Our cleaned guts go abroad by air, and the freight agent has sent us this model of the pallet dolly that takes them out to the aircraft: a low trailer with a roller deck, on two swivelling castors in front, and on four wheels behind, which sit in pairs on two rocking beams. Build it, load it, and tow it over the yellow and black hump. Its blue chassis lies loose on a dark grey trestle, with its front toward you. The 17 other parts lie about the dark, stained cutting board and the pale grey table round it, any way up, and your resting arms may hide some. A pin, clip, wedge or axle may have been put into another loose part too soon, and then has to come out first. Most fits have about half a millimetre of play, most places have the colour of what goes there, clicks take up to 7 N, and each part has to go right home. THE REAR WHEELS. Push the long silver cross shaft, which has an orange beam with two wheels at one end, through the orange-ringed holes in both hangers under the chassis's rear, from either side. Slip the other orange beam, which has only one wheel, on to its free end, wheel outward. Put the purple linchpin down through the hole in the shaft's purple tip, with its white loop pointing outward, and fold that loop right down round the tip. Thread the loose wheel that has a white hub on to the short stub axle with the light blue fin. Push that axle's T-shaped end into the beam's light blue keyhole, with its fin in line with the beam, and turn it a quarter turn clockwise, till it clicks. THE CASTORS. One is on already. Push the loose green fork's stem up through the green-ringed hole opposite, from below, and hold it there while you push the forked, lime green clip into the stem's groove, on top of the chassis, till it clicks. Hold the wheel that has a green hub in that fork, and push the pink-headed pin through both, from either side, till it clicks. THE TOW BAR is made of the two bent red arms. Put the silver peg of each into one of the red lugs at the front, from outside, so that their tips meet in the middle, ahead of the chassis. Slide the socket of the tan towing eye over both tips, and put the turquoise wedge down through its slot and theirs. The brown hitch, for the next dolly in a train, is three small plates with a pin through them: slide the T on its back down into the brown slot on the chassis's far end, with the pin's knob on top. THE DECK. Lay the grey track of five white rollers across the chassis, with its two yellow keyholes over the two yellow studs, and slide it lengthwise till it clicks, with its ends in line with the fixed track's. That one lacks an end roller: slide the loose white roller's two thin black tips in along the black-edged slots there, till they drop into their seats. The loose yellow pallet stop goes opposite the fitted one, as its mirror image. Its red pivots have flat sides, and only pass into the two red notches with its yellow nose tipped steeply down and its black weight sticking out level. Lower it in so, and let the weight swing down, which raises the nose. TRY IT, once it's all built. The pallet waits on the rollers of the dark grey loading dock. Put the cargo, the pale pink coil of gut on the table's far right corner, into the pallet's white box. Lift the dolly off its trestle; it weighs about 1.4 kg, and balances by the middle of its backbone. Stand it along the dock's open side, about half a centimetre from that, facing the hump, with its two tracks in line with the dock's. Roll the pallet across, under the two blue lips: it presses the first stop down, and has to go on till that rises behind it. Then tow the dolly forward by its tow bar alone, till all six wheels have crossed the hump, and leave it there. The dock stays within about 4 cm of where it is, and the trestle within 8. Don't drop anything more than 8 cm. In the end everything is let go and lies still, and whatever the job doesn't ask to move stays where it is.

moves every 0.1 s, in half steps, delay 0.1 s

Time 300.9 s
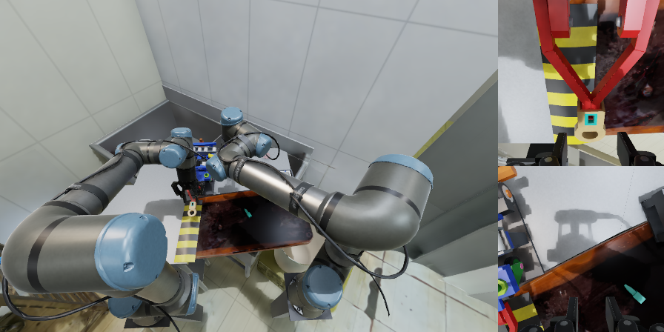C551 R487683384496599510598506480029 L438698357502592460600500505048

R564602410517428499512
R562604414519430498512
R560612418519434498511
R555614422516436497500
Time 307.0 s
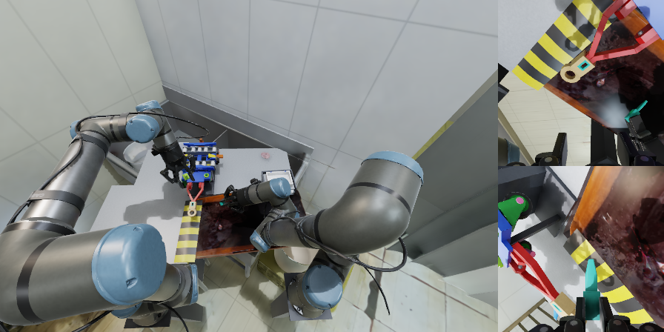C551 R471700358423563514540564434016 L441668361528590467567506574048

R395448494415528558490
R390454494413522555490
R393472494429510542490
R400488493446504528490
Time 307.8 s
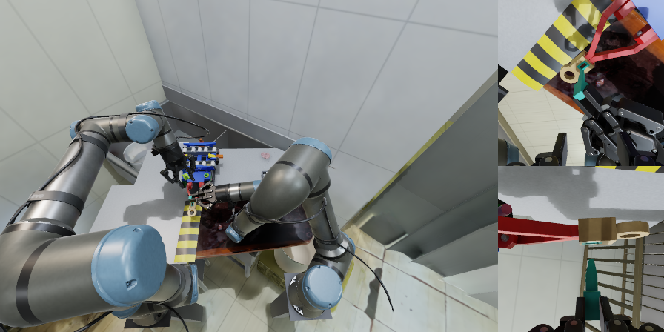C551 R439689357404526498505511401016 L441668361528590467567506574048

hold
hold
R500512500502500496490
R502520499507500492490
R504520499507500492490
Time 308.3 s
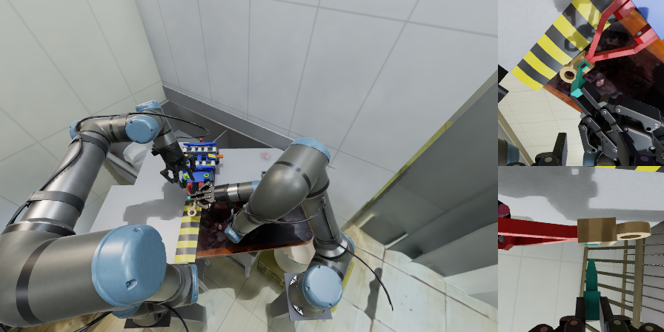C551 R439690357404527499505511401016 L441668361528590467567506574048

R502512499505500496490
R500508500
R500508500
R500510500
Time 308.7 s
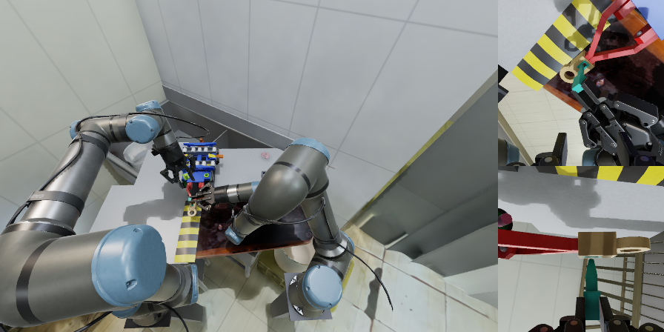C551 R440693357405530499505514401016 L441668361528590467567506574048

R501512502
R501512502
R501512502
R501508502
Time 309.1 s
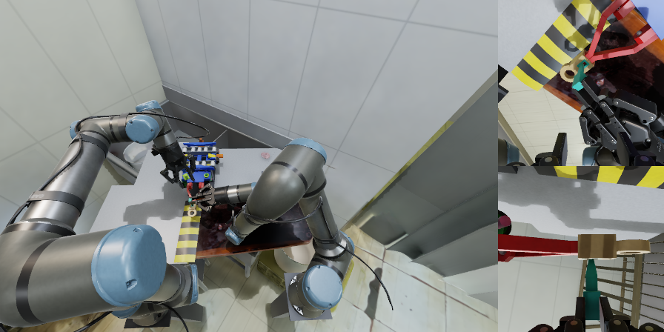C551 R439694357404529499505514401016 L441668361528590467567506574048

R501508502
R501504502
R501504502
R501504502
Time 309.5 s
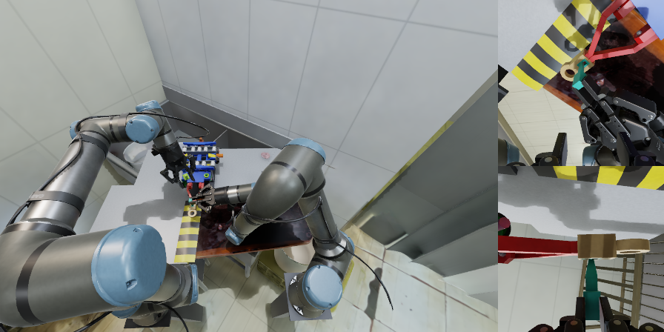C551 R439695357404529499505514401016 L441668361528590467567506574048

R501504502
R501504502
R501504502
R501504502
R501504502
R501504502
R501504502
R501504502
R501500502
R500498500
R500492500
R502488499
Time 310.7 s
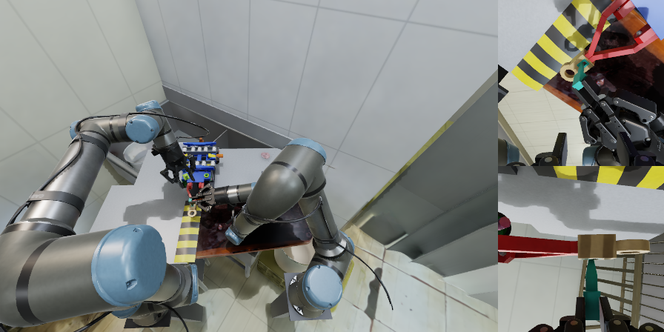C551 R439694357404530499505514401016 L441668361528590467567506574048

R502488499
R502488499
R500492500
R500496500
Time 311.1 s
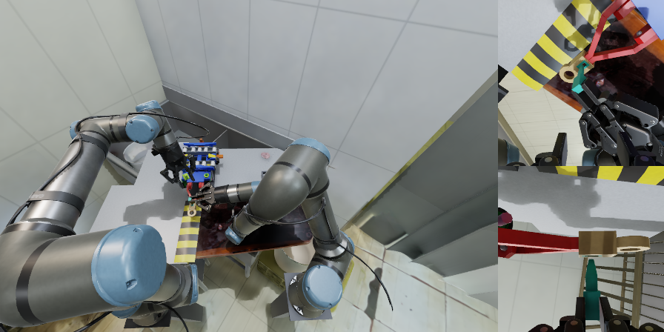C551 R440692357405530499505514401016 L441668361528590467567506574048

hold
hold
R499502498501500494490
R499506498501502489490
R499508498501502492490
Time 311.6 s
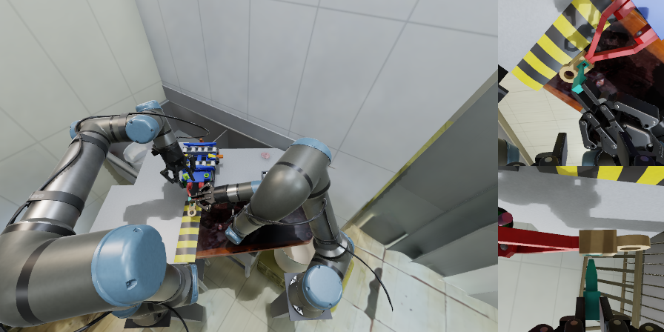C551 R439693357406533500505514401016 L441668361528590467567506574048

R500510500
R500512500
R500512500
R501510502
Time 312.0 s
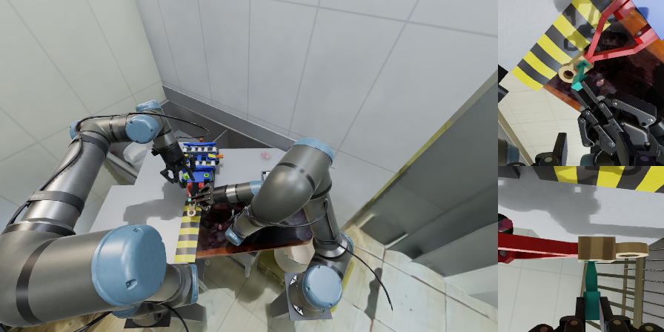C551 R439694356406534500505514401016 L441668361528590467567506574048

R500508503
R500504503
hold
hold
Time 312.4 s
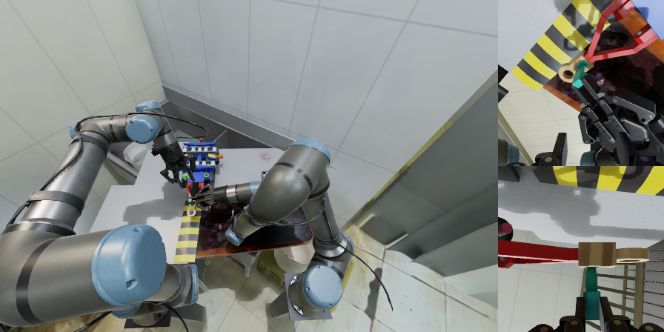C551 R439695357406534500505514401016 L441668361528590467567506574048

hold
R500504500
R500508500
R501512502
R500516503
R500518503
R500520503
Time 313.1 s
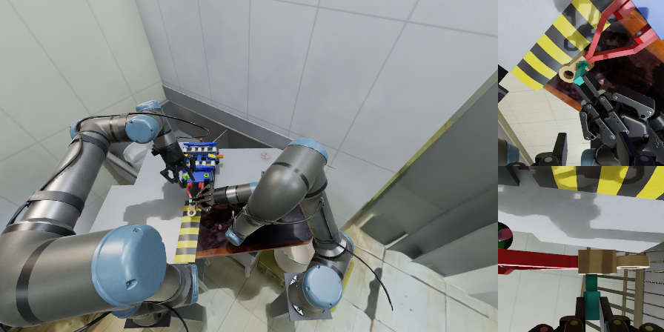C551 R439698357406534500505514401016 L441668361528590467567506574048

R500516503
R500514503
R500510500
R501508502
